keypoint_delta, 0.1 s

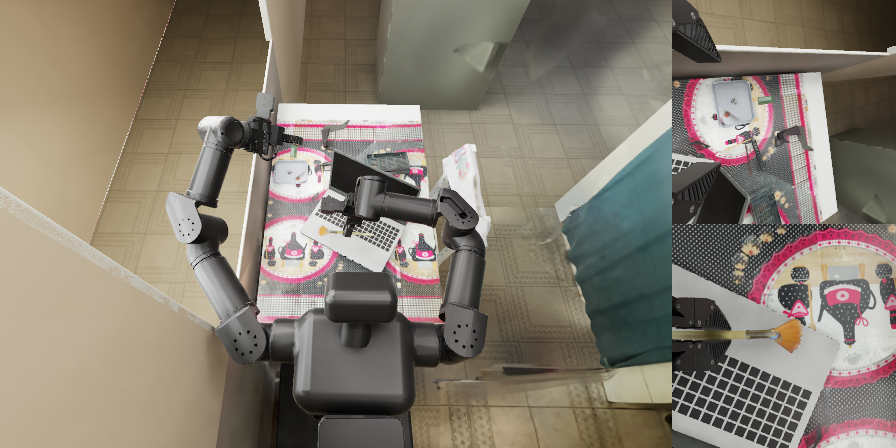R 49 1215 586, -15 99 1, 8 0 100, 11. L -178 949 804, 10 83 56, 98 0 -18, 108. Camera 1295, 1 89 45, 100 -1 0

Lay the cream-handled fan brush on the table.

R510500493501499509498499488 L500500500
